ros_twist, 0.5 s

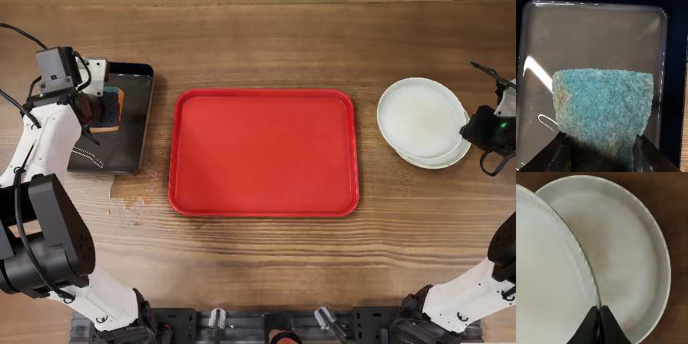R 375 -395 89, 41 20 -89, -34 -87 -36, 3. L 429 344 101, 47 4 -88, 1 -100 -3, 38. Camera 24 26 907, 31 0 -95, -1 -100 -1

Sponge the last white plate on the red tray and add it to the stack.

right_twist: {linear: {x: -0.003, y: -0.056, z: -0.027}, angular: {x: 0.00, y: 0.00, z: -0.03}}
right_gripper: {position: 0.000}
left_twist: {linear: {x: 0.015, y: 0.031, z: -0.065}, angular: {x: 0.00, y: 0.00, z: 0.00}}
left_gripper: {position: 0.000}
